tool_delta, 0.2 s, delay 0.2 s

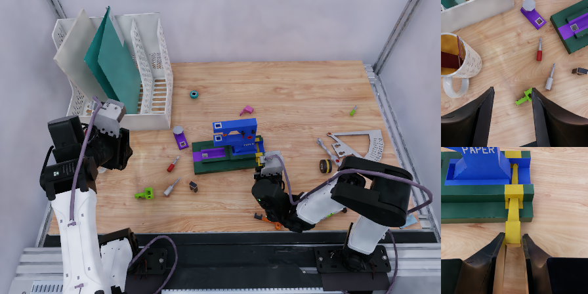R 123 882 459, -10 30 95, 99 -2 11, 16. L -256 682 426, 25 57 78, 94 4 -33, 37. Camera 920, -1 85 53, 100 1 0

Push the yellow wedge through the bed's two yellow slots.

R502501506502500502484 L500500500500500500499
